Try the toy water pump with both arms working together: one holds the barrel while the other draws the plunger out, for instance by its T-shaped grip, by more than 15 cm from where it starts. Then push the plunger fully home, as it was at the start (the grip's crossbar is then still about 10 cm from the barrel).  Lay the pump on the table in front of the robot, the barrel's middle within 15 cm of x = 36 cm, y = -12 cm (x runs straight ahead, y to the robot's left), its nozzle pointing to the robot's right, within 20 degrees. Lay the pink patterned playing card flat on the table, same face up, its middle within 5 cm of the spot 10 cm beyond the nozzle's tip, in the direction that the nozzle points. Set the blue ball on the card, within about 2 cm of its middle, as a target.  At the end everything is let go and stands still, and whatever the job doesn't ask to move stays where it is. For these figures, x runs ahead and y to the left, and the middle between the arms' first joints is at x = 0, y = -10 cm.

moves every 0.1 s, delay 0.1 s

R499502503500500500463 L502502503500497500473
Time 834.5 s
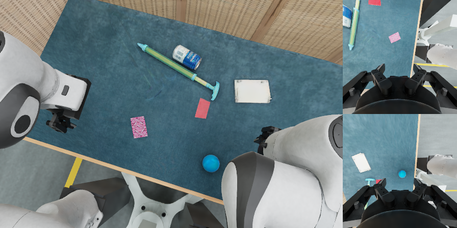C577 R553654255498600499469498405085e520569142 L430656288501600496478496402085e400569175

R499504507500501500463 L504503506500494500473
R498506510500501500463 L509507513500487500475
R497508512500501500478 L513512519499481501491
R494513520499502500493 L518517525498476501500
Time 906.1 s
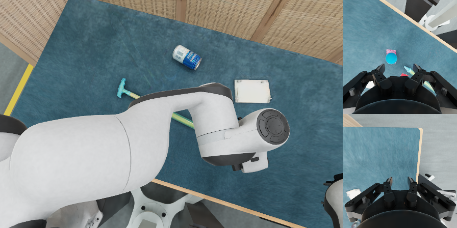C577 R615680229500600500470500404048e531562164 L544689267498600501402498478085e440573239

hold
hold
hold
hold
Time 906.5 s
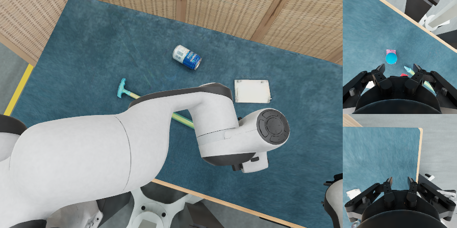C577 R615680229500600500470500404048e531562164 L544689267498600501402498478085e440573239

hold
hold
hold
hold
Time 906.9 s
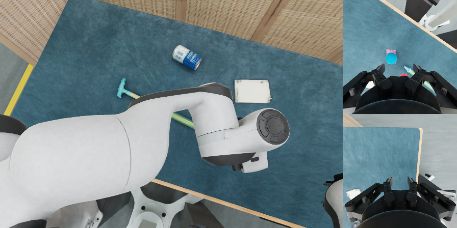C577 R615680229500600500470500404048e531562164 L544689267498600501402498478085e440573239

done
